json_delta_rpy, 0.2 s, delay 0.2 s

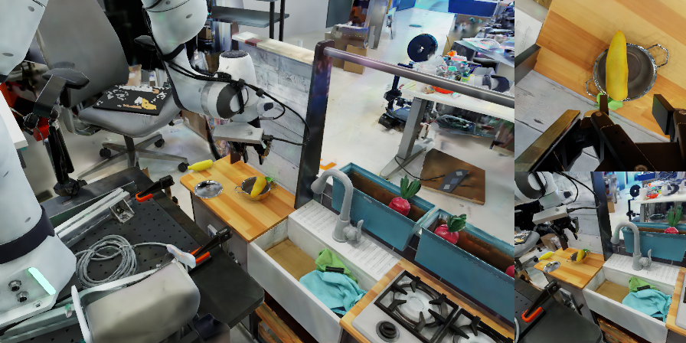R 611 102 148, 17 0 -98, -54 84 -10, 44. Camera 67 -587 743, 51 63 -59, 78 -63 0

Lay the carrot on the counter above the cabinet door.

{"arm": {"position": {"x": 3.5, "y": 0.2, "z": -20.8}, "grip": 0.52}}
